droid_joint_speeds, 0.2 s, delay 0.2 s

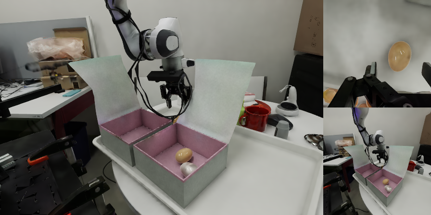R joints 13 46 -3 -103 -4 151 -1, 636 111 91, 3 -5 -100, -28 96 -5, 67. Camera 142 -382 390, 59 71 -39, 75 -66 -6

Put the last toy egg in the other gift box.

[0.00, -0.01, 0.00, -0.01, 0.01, 0.00, 0.00, 0.20]
